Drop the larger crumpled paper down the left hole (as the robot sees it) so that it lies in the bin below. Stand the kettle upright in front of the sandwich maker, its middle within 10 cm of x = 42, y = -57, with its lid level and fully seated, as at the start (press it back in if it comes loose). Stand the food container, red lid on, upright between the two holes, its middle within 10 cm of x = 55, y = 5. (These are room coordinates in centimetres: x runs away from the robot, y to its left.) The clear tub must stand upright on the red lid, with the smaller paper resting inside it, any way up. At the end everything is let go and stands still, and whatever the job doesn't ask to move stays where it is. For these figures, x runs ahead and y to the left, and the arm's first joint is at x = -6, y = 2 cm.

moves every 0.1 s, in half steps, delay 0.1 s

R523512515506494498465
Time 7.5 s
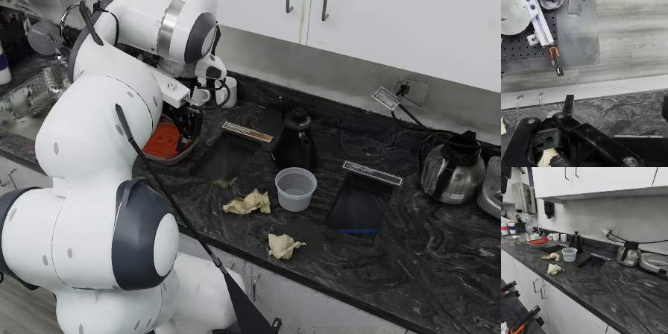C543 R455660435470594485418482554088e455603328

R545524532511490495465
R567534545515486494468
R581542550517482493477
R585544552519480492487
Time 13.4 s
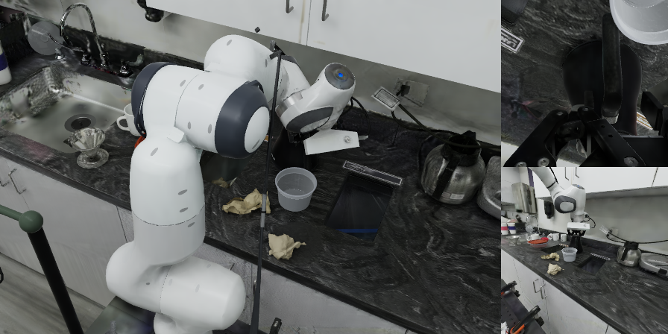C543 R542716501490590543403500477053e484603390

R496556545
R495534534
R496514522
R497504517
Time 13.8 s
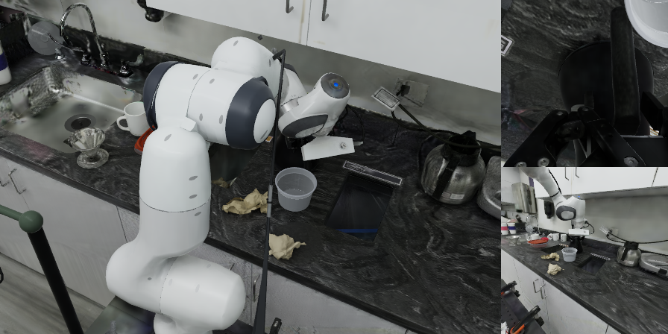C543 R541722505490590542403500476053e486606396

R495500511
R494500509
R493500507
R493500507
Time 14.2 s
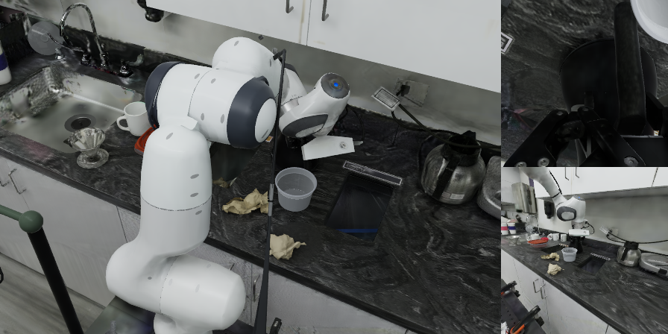C543 R542722505490590543403500476053e486606397

R495500506500500500460
R495500506500500500460
R495500504500500500460
R497502502500500500460
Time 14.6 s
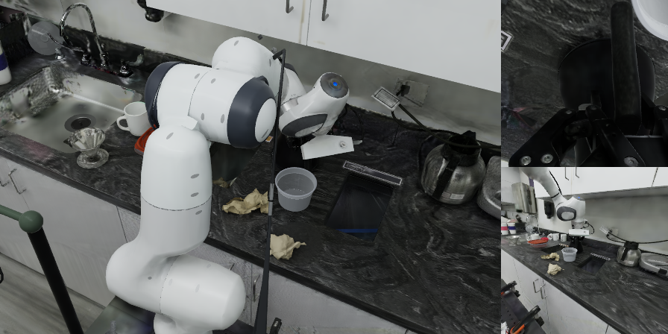C543 R541722506490590543403500476026e486606397

R498502501498500501469
R497502500498500501478
R497502500498500501480
R497502500498500501480
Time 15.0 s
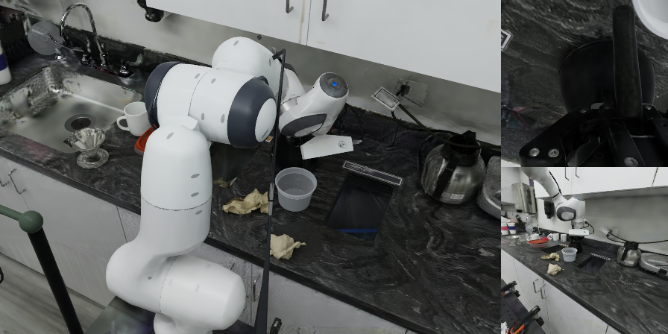C543 R541722506490590543403500476020e486607397

R499502498498500501481
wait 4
R503490498
R508478497
R524468492
R541458488
R552450480
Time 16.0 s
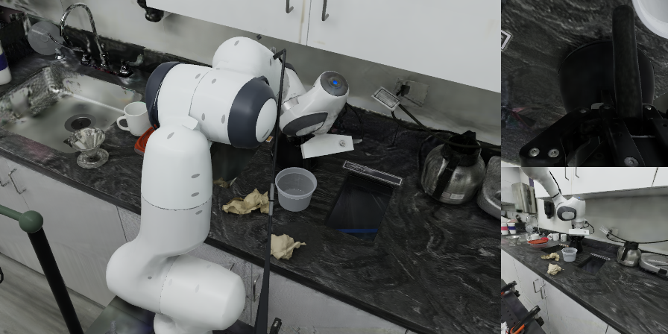C543 R542722506489590542403499476020e487607397

R557444476
R554436476
R548430475
R545424473506498498490
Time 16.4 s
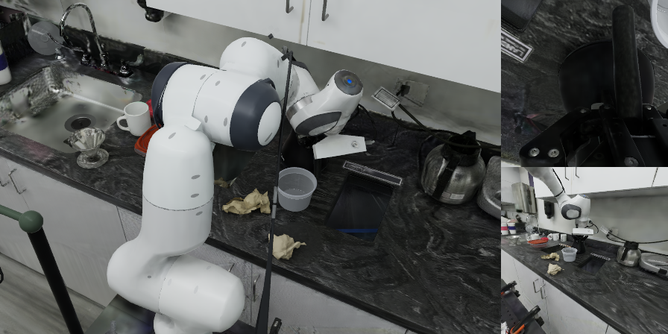C543 R550720502489591540403499477020e489607396

R544420468506498498490
R528426475506498498490
R514434482507496500490
R501442492507496500490
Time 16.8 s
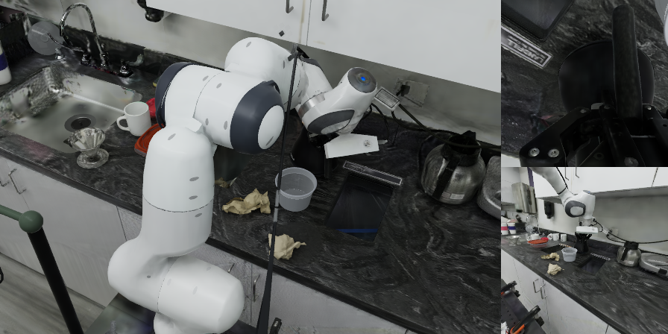C543 R556716498490591540402499478020e489606394

R495448496506494498490
R496450498506494498490
R496450498508494497490
R498452497506496498490
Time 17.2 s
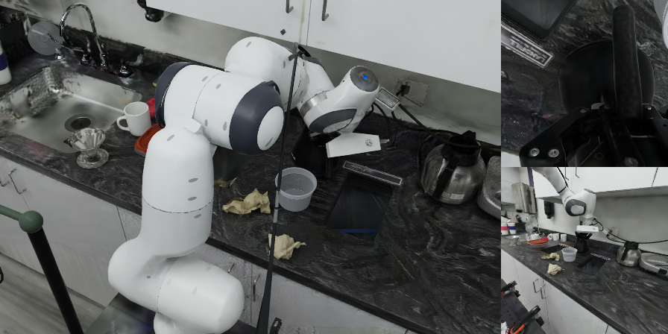C543 R556714498490591541403499477020e489605393

R498464497
R496482495
R496500495
R495512496
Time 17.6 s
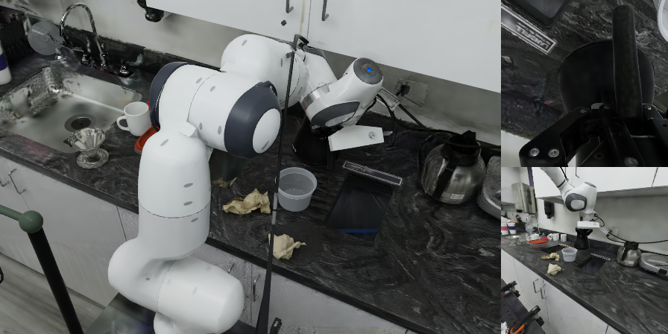C543 R556708498489590543403500476020e488604390

R496516498
R500512500
R504506502
R508502504
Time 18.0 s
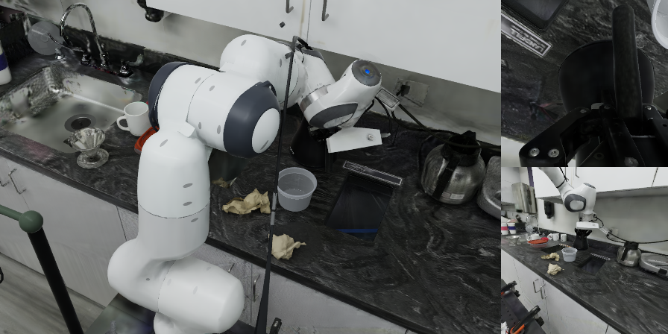C543 R554710497488590542403499476020e488604390

R508500504
R508500504
R506500505
R506500505
R504502505
R504502505
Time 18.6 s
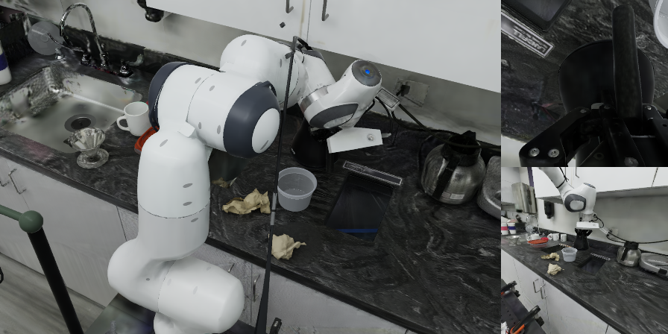C543 R555710497489590542403500476020e488604390

R502502503
R502500503
hold
R501498504
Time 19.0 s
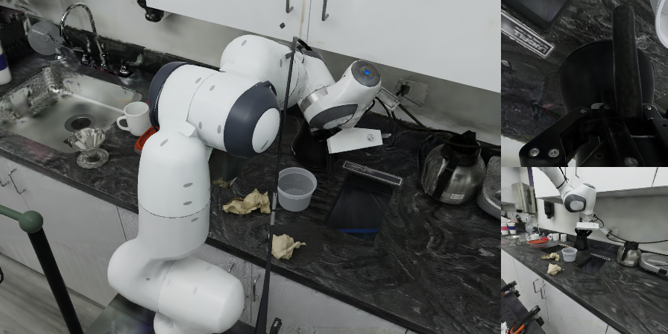C543 R556710498490590542403500476020e488604390

hold
hold
hold
hold
hold
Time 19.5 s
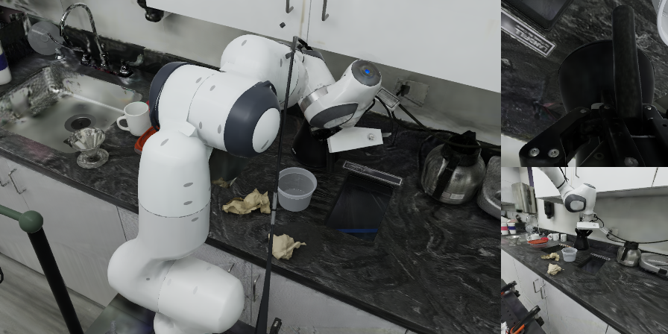C543 R556710498490590542403500476020e488604390

hold
R522498482501502502490
R548496463501506502490
R567494446501508502490
R580490433501510502490
R579486428501510502490
R569482428501508504490
